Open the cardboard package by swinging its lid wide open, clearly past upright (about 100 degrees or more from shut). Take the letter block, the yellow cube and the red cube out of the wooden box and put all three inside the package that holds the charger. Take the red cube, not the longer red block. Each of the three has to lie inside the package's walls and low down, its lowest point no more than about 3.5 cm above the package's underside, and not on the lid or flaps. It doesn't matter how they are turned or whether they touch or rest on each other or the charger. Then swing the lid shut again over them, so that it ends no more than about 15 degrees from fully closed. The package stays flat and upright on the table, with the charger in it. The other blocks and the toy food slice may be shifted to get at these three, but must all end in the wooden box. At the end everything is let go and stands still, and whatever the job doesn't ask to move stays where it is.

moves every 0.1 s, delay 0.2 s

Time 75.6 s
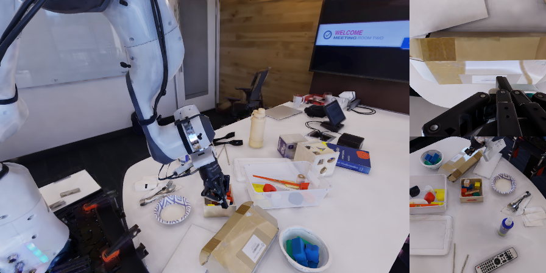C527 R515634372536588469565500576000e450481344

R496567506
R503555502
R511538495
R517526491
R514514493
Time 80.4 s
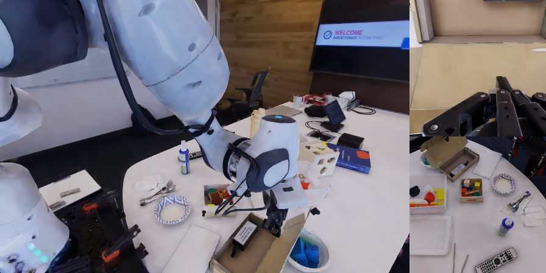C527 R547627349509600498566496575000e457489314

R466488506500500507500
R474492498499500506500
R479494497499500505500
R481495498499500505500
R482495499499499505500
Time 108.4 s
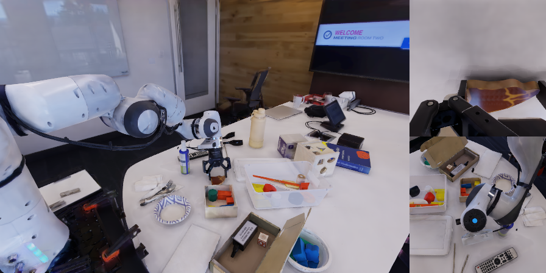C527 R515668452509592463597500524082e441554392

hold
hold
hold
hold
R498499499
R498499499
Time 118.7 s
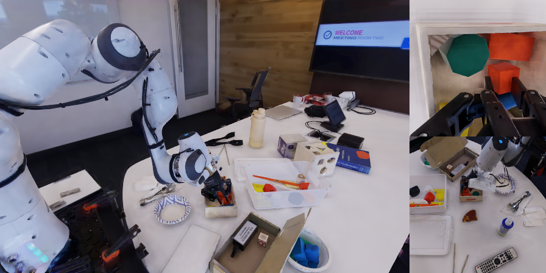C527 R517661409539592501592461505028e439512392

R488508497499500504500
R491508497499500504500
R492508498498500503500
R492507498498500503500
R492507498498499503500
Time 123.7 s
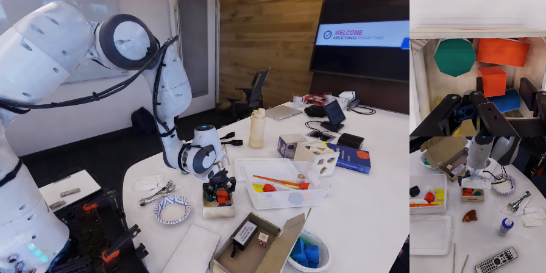C527 R518660411521598501598479505048e452505377

R497515498
R499512499
R501509501501502500460
R502508502501502500460
R502508502501502500460
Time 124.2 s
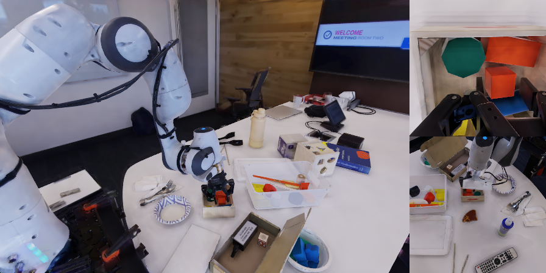C527 R517662410520598500598480505040e452506377

R502508502501501500464
R501507502501501500469
R501507502501500500469
R501507501501500500469
R500507501
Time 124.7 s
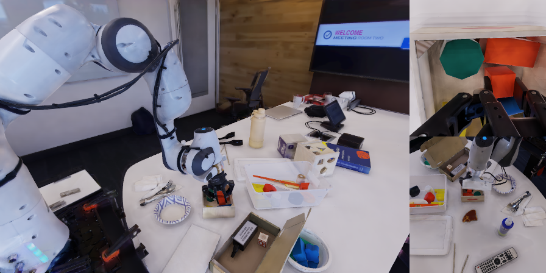C527 R517662410520598500598480503030e451505377

R500507501
R500507501
R500507501
R500507501
R500507501
R500507501
R500507501
R500507501
R500507501
R500507501
R500507501
R498494500
R497481499
R497461500
R496441500
R497431479499493502490
R496429457497486505490
R496442429496477508490
R498456409496470509490
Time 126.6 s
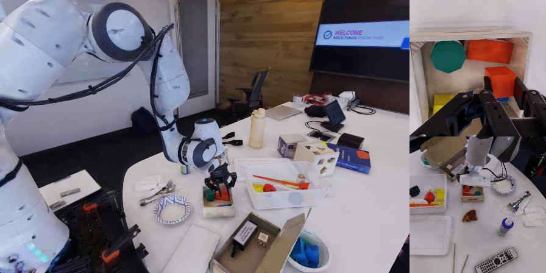C527 R520649409521598501597479506030e451498370

R499470399496466509490
R499478399496463509490
R498484404496462509490
R499488409496462509490
R500493414496462508490e497492438
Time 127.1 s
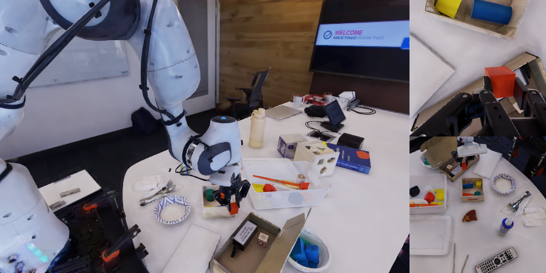C527 R525640374510599503591490541030e456487342

R502498418496462508490e497498447
R504512439496470506490
R507526460497479504490
R508539481499487502490
R508547492499491501490
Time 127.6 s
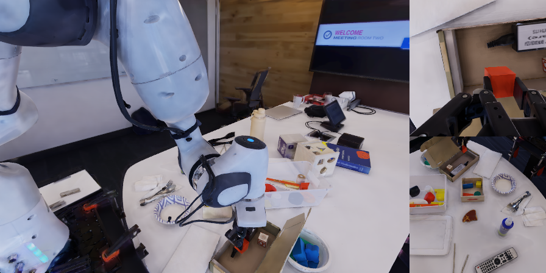C527 R528642344501600501571498570030e459489323

R507544496499493500490
R507538497499494499490
R506531497498495498490
R505526498498495498490
R506515498498495498490
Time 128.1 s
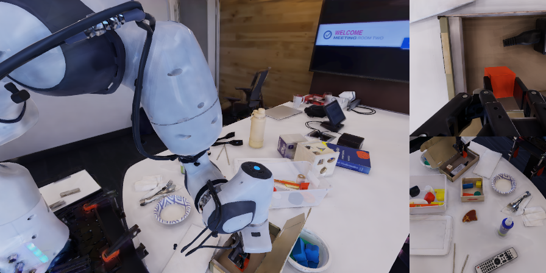C527 R527658342498600502569500573030e465499321

R506507498498495498490
R506500498498495498490
R505500498498496498490
R503500497499496498490
R503500497499496498490
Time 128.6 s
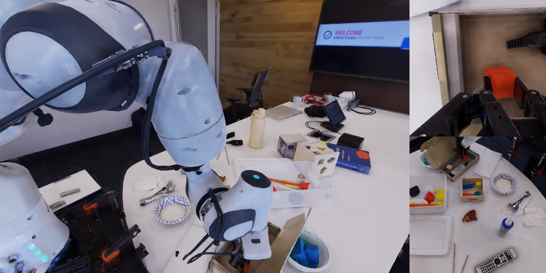C527 R528662342498600501568500573030e467504321

R502500497499497498490
R501500498
hold
hold
hold
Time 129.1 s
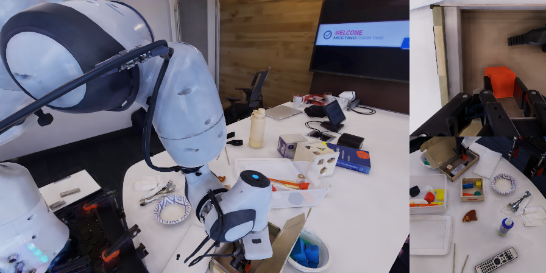C527 R529662341500600500565500576030e467504321

R500500500500500500514
R499500500500500500513
R499500500500500500513
R499500500500500500507
R500499501
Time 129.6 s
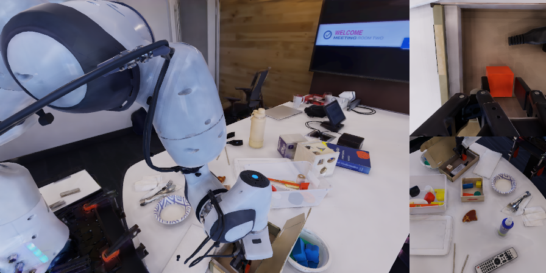C527 R529662341500600500565500576043e467503322

R500498501
R500498501
R500498501
R500498501
R500498501
R500498500
R500486500
R500473500
R497456503
R490443504
R476442522496495505500
R465444539492490507500
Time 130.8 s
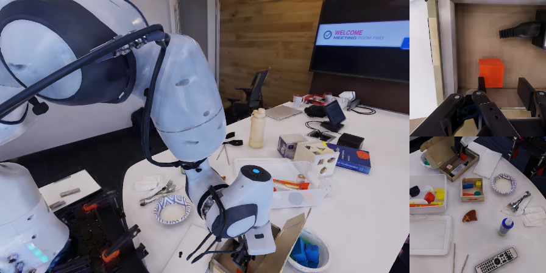C527 R532655343503600500565498576043e464499324

R456458559487484509492
R453471572484479509492
R453482576482477509495
R456489575482476508500
R461495571482476508492
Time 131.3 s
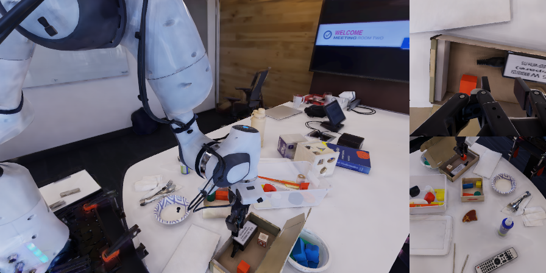C527 R519641369496599485545515588035e457488338

R468498569482477508492e492513559
R473504566482478508494e495522558
R477510565483478508500
R483520548486482507500
R490528532490486506500
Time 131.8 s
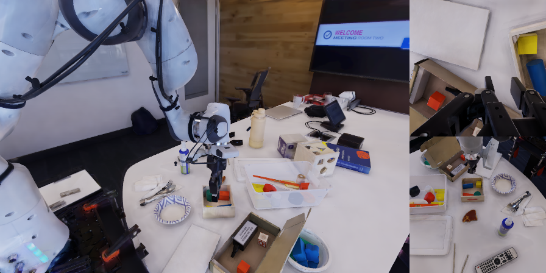C527 R506639394497594465519535592027e454490357

R497533512494492505500
R502534499496495505500
R505525494497497504500
R504516495498498504500
R503508498499498503500
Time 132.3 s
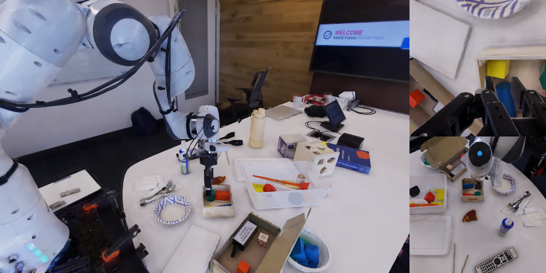C527 R503648403498590457509543590027e454498367

R501503500499498503500
R500502499499498503500
R500502499499498503500
R499503498499498503500
R498502499499499503500
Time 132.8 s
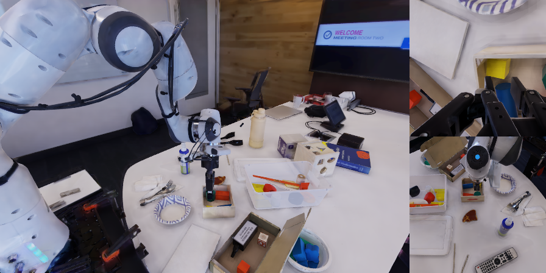C527 R504649402498590457508543590027e455501368

R498502499
R498501500
R498500501
R498499502
R497499502
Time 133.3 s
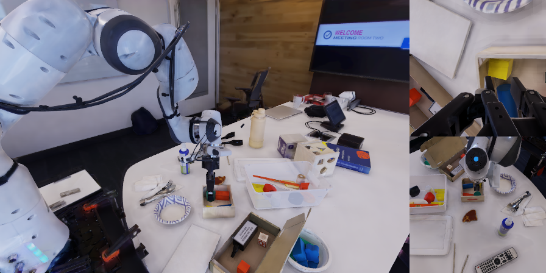C527 R504650402498590456505544590027e456502368

R497499501
R498499501
hold
hold
hold
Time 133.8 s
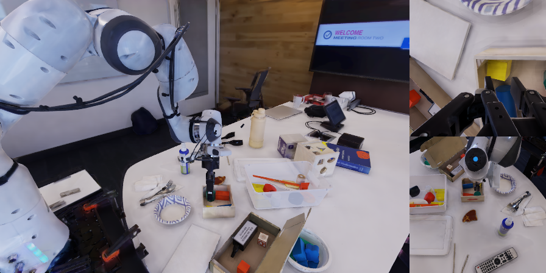C527 R503650402496590456506544590027e456502368

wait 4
R501502500
R502505500
R502506500
R503509501
R504511501
R505512501
R505513500
R505513500
R505512499
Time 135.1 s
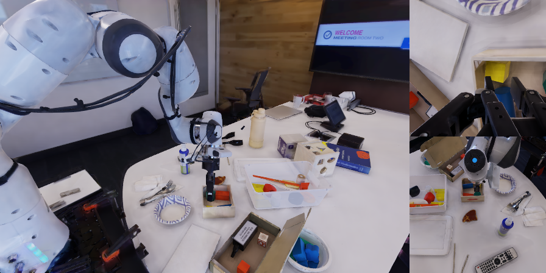C527 R504652402496590456506544590027e457503368

R505513499
R505513498
R505513498
R505513498
R506514497
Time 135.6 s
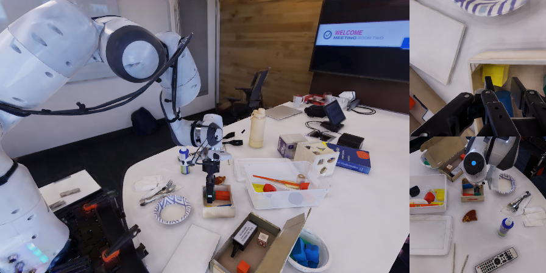C527 R503655402494590456506544590027e458506368

R506513498500498498500
R507513497501498497500
R507514498501498497500
R507513498501498497500
R507514499501498497500
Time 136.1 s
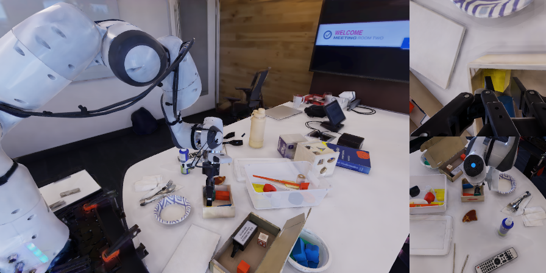C527 R503658401493589456506545589027e458508369

R508515500501498497500
R508515501501497497500
R508515501501497496500
R508516501501497496500
R508515500501497496500
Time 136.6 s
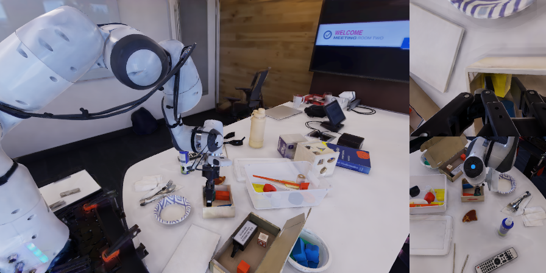C527 R502660400493589456506545589027e459509369

R508515500501497496500
R507518499501497496500
R506519499501497496500
R500500500500500500500
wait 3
R500505500
R500510500
R500510501
R500510502
R500510505
R500510509
R500510513502500500500
R499510516503500500500
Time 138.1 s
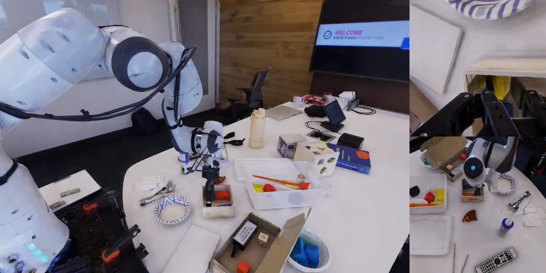C527 R502661401492589456506545589027e459510369

R499510518505500500500
R499510518507500500500
R499510515506500500500
R500510511505500500500
R500510508504500499500
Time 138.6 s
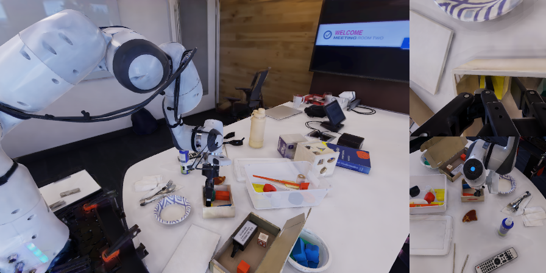C527 R502660405492590458506542590027e459511369

R501510507504500499500
R501510506503500499500
R500510506503500499500
R500510505503500499500
R500510505503500499500
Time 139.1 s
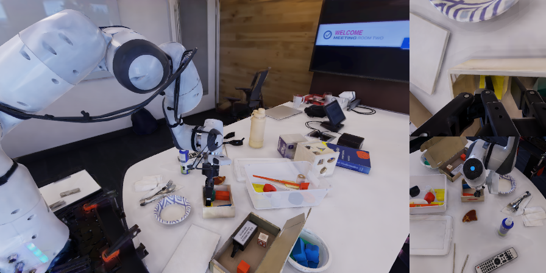C527 R502661405492591459506542591027e459510369

R500510505503500499500
R500510505503500499500
R495500500503500499500
R491489494503500499500
R492490494503500499500
R493490495
R497490494512498496500
R501490495522497493500
R503493489519497493516
R504495484512497495516
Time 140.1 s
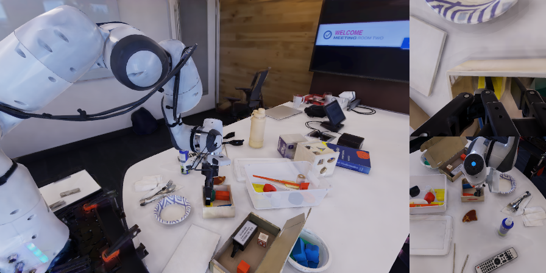C527 R502660407494595469507531595027e460508366

R500496486505497497513
R498495492501497498505
R496494496500496497500
R496493497500497497500
R496493497500497497500
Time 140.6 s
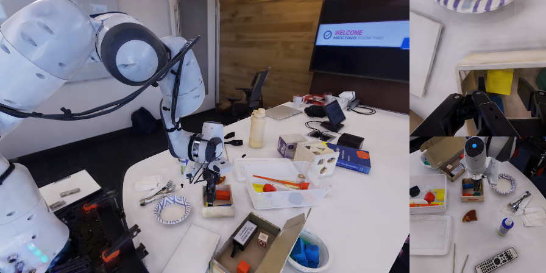C527 R504661404496598479507521598043e461504360

R497493496499497497500
R498493496499498498500
R499495496
R500497497
R500499498
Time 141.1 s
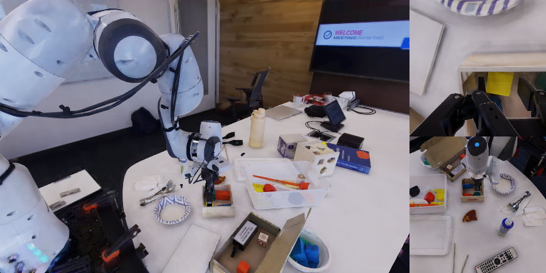C527 R503659403498598479504521598043e461503360

hold
hold
R501502501
R501502501
R501502501
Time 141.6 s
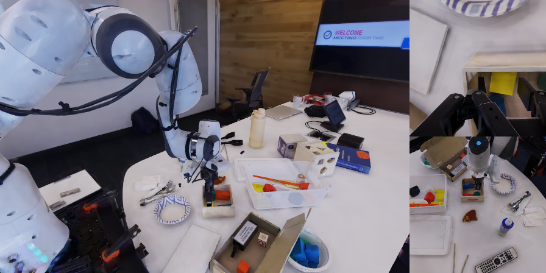C527 R503658403498598479505521598043e460502360

R501502501
R501502501
R501502501
R501502501
R501502501
R501502501
R501502501
R501502501
R501502501
R501502501
R502501501
R502501501
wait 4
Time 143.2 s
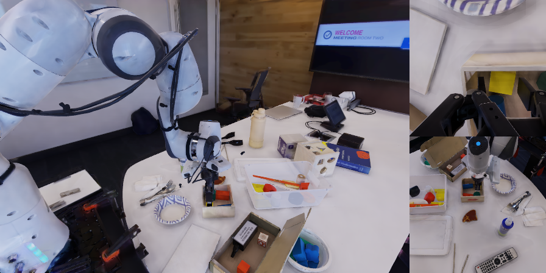C527 R503659403499598479505521598043e460503360

hold
R500502501500501500500
R501504502500502500500
R500507502
R500510502
R499511501
R499512501
R500509501
